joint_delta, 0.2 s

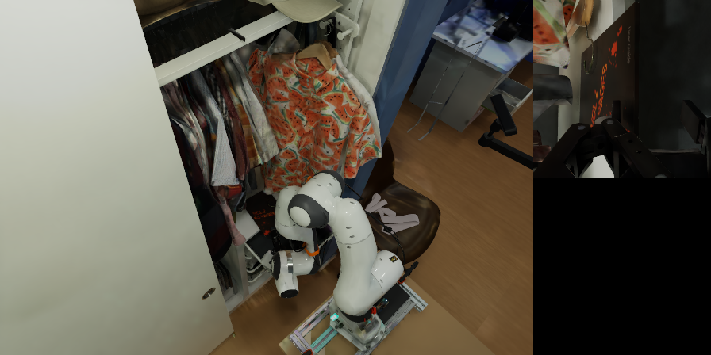R joints -3 37 21 -153 -133 97 76, 448 0 -23, 80 -48 -37, -40 2 -91, 60. Camera -71 483 1409, 45 -37 -81, -64 -77 0

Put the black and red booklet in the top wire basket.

R526552484506461374600489
